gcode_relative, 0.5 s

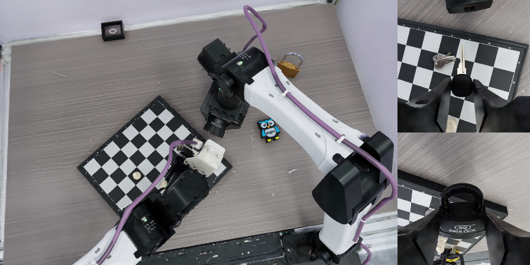R 357 -89 98, 11 2 -99, -55 -83 -7, 54. L 253 0 108, 67 -41 -62, -63 -75 -18, 26. Camera 152 0 755, 26 -4 -96, -16 -99 0

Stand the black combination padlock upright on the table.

T1 G91 G1 X-0.2 Y-0.3 Z-1.2 A-0.3 B-0.1 C-0.2 S13.1
T2 G91 G1 X5.1 Y-14.4 Z4.4 A0.1 B0.1 C0.0 S0.0
